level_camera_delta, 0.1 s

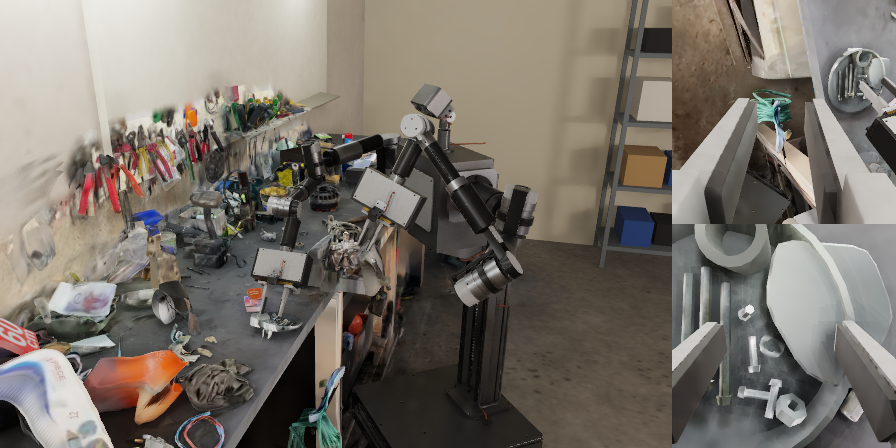R -173 761 1409, -21 77 -60, -94 1 34, 45. L 69 519 1289, -43 90 -9, -81 -34 47, 18. Camera 805, 0 34 94, 100 0 0

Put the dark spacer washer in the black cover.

R500500500500500500501 L499502501500500500499
